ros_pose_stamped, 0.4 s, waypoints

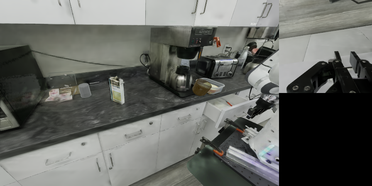R 356 143 80, 4 18 -98, -94 34 2, 24. Camera -636 45 619, 47 74 -48, 84 -54 -1
pose: {position: {x: 0.3560, y: 0.1426, z: 0.0804}, orientation: {x: -0.571, y: 0.816, z: 0.063, w: 0.069}}
gripper: {position: 0.0239}

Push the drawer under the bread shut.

pose: {position: {x: 0.3590, y: 0.1846, z: 0.0625}, orientation: {x: -0.567, y: 0.816, z: 0.077, w: 0.078}}
gripper: {position: 0.0235}
